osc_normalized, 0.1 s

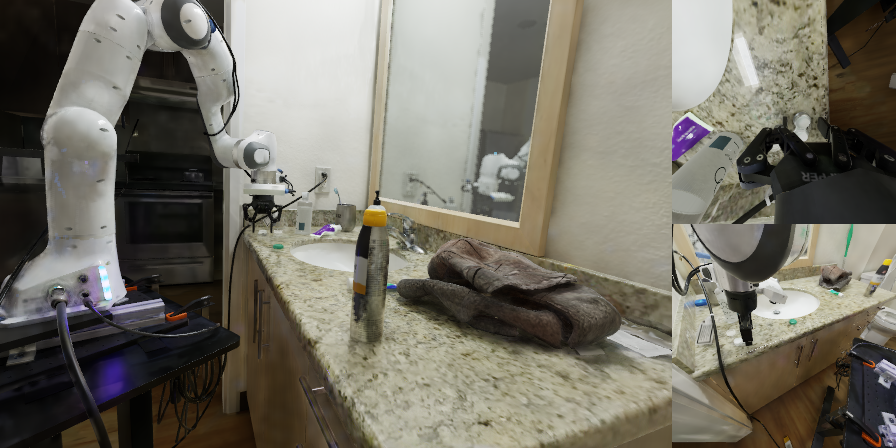R 558 81 20, 6 6 -100, -70 71 0, 59. Camera -241 -822 242, 80 58 -15, 59 -80 5

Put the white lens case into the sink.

[0.001, 0.004, -0.001, 0.000, 0.000, 0.000, -0.33]
